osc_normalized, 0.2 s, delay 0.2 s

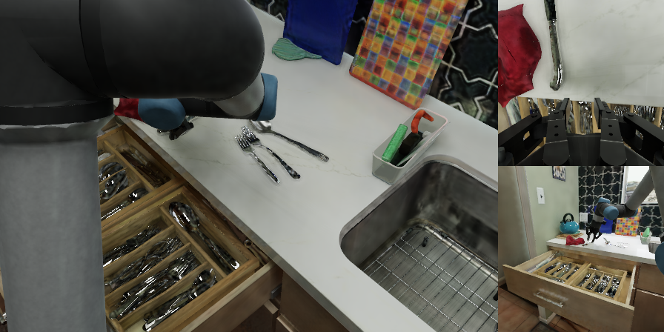R 655 -135 70, 31 8 -95, -91 -26 -32, 30. Camera -130 -3 716, 66 -27 -70, -38 -92 0

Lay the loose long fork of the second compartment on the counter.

[-0.259, 0.155, -0.082, 0.013, 0.099, 0.052, 0.28]
